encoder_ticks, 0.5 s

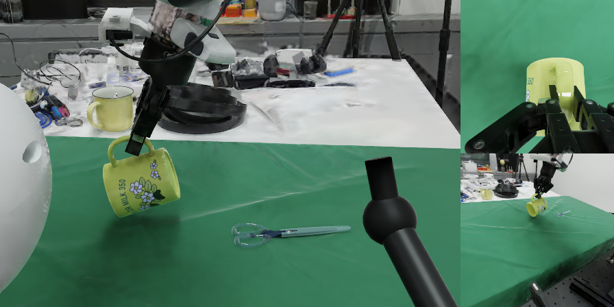R joints -25 21 16 -118 21 129 57, 563 -16 137, -6 40 -92, 99 16 1, 18. Camera -217 -205 464, 92 5 -40, 6 -100 0
1769,2291,2228,709,2290,3514,2692,18

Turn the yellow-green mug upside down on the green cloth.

1956,2216,2157,613,1959,3646,3055,0
